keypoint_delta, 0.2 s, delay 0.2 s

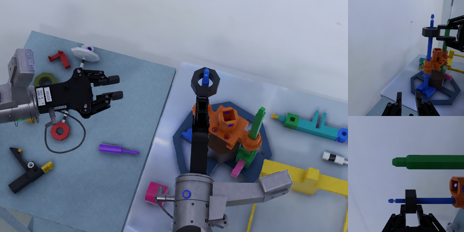R 46 807 391, 7 0 100, 0 100 0, 20. L -107 891 451, 97 9 23, 23 0 -97, 24. Camera 1031, 0 91 41, 100 0 0

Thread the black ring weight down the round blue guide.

R499538499501522501501482501 L500500500501500496499500504
